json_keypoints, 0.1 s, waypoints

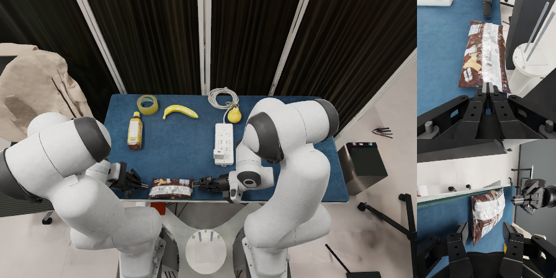R 228 20 45, 4 91 -42, 2 42 91, 50. L 229 262 52, 0 -71 -71, -100 0 0, 1. Camera -152 -9 1118, 50 -1 -87, -2 -100 1
{"right": {"points": [223.3, -88.9, 96.0, 227.5, 5.0, 13.6, 228.7, 34.5, 77.3]}, "left": {"points": [228.3, 347.2, 136.7, 217.9, 262.1, 52.0, 239.3, 262.1, 52.1]}}

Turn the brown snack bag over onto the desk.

{"right": {"points": [224.3, -90.4, 98.3, 227.9, 3.5, 15.8, 229.0, 33.1, 79.5]}, "left": {"points": [227.0, 346.9, 136.6, 217.9, 262.0, 51.7, 238.0, 262.2, 51.7]}}
